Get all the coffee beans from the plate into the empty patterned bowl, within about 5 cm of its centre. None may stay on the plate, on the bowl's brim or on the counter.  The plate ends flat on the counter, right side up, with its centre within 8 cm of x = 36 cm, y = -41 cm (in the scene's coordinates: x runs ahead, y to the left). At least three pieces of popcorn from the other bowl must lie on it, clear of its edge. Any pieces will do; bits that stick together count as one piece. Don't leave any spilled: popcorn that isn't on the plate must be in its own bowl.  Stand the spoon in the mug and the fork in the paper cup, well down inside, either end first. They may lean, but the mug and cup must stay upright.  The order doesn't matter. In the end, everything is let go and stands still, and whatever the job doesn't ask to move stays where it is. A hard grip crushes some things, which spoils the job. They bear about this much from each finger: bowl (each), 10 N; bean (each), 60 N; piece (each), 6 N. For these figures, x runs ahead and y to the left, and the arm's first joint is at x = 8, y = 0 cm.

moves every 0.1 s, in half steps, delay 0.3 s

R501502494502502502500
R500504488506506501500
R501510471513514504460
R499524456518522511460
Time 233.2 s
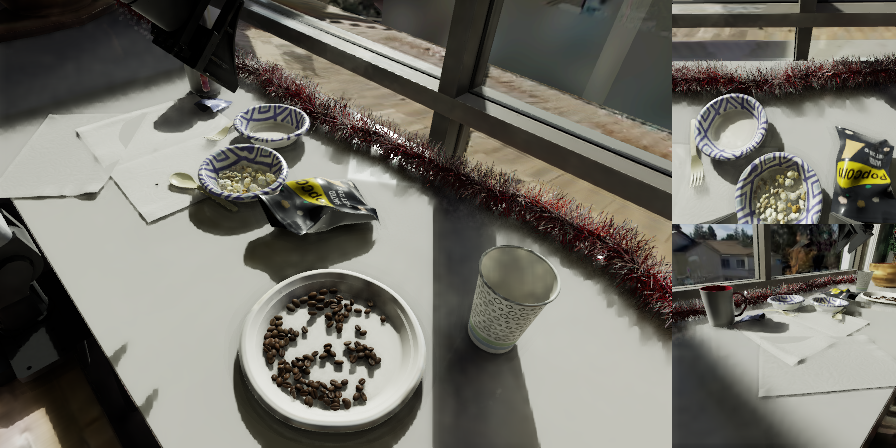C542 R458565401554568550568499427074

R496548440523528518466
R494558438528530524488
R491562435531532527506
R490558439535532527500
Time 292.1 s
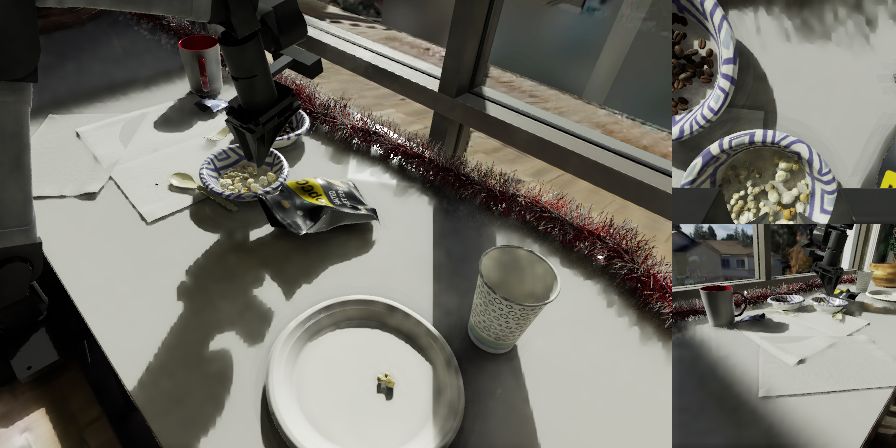C542 R467603404517597517573500432022

R506522511502490500500
R503516508502492500500
R501516508502492500500
R501516508502494500500
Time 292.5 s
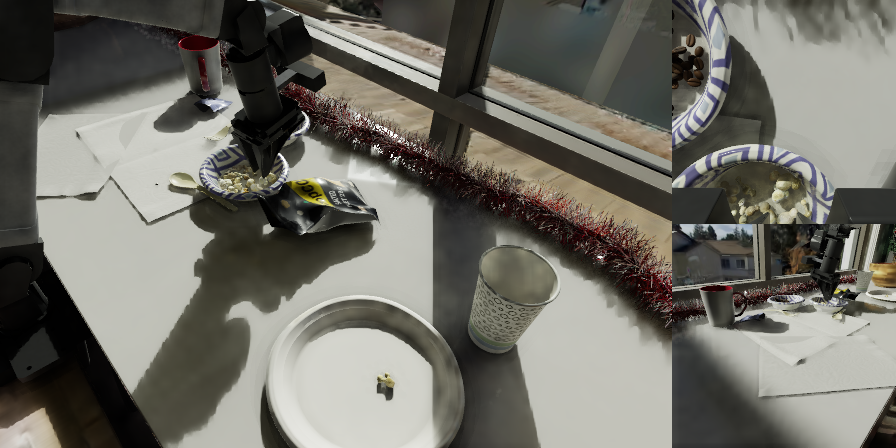C542 R469609405516597517575499434021

R501518508502494500500
R499514506
R499514506
R501510508
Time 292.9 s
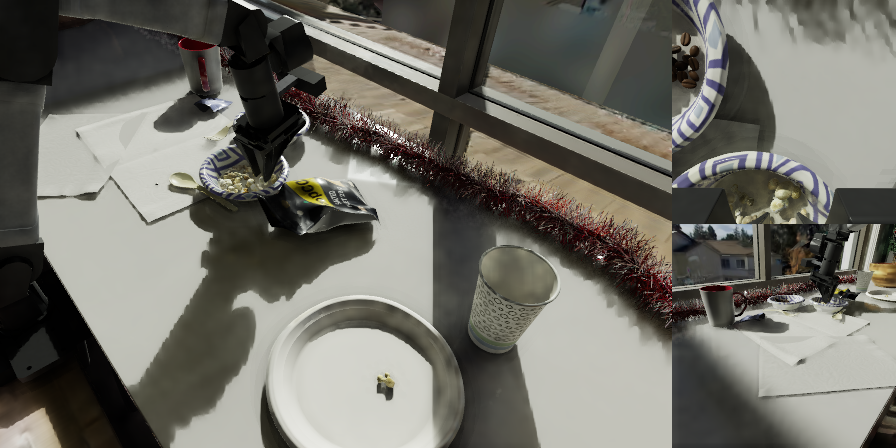C542 R469612406517597517576499434021

R501508508
R501506506
R501504506
R501504508
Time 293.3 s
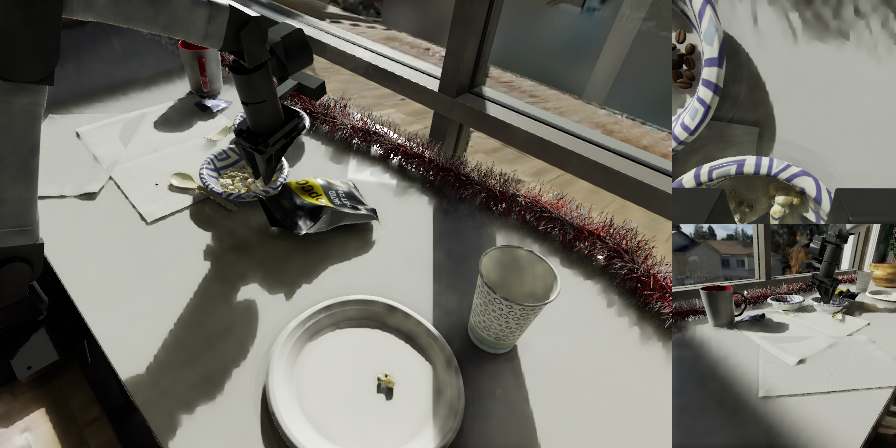C542 R469613405516597517576499435021

R501504506
R499504504
R499502504
R499500504
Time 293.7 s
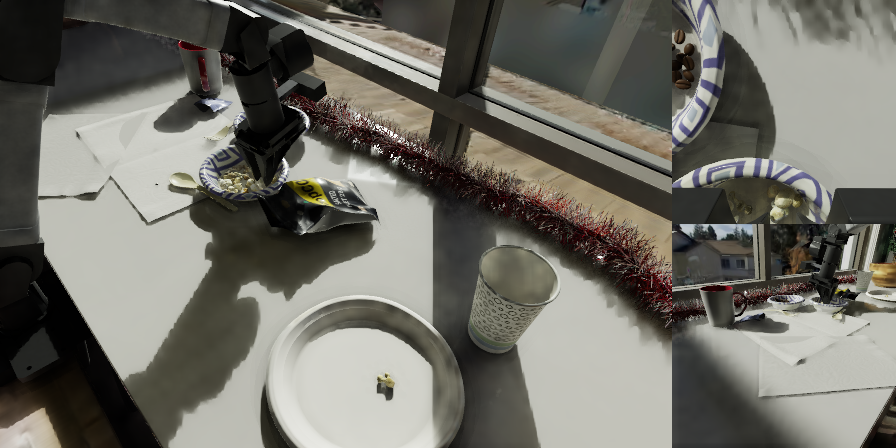C542 R469613406517597517576499435021

R499500504
hold
hold
hold
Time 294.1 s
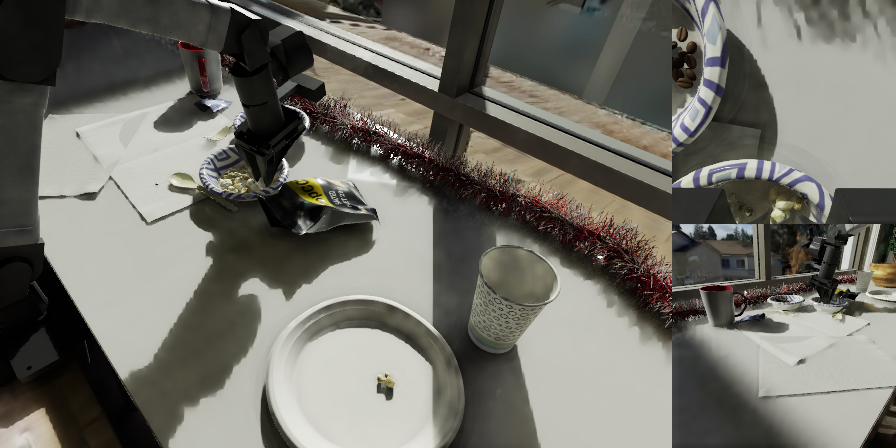C542 R469614406516597518577499436021

hold
R500498500500500500495
R500498500500500500495
R500498500500500500495
hold
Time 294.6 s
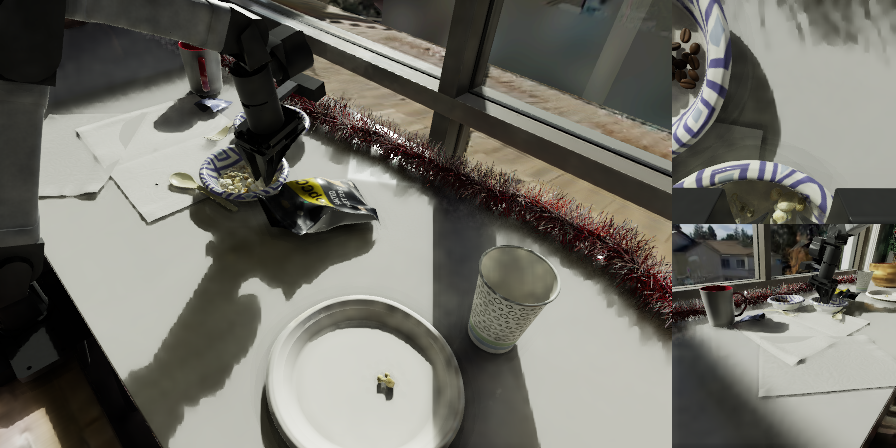C542 R469614406516597518577499436019

hold
hold
hold
hold
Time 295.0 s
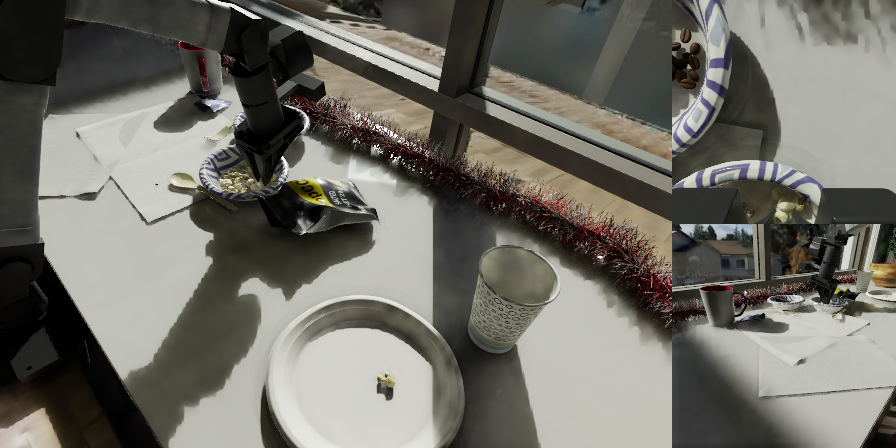C542 R469614406516597518577499436014

R507478505504500497500
R512458510507500493500
R511442508509500492500
R511426508509500490500
R504420497507500493500
R498416490505502493500
R498426490507502493500
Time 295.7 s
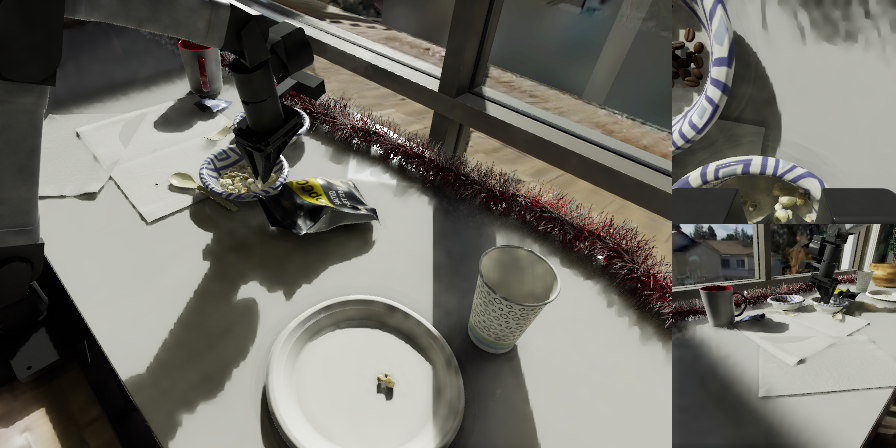C542 R468612406514597518577500437014

R503436493507502491500
R506446499509502490500
R508454501509500490500
R512456502508502489500
